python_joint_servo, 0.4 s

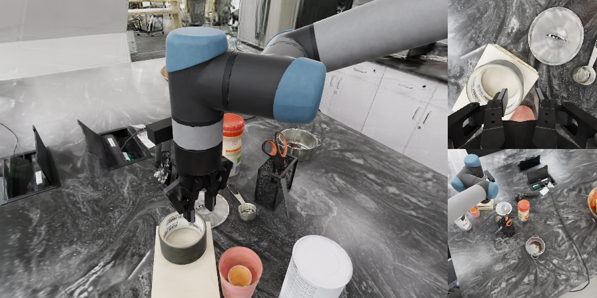R joints -164 -60 86 -115 -90 31, 600 314 132, -1 0 -100, -26 -97 0, 37. Camera 390 577 504, 43 -69 -58, -83 -55 4
arm.servo_j([-2.860, -1.050, 1.497, -2.011, -1.570, 0.542])
arm.gripper.move(0.037)

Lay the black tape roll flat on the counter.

arm.servo_j([-2.859, -1.028, 1.518, -2.054, -1.570, 0.543])
arm.gripper.move(0.036)
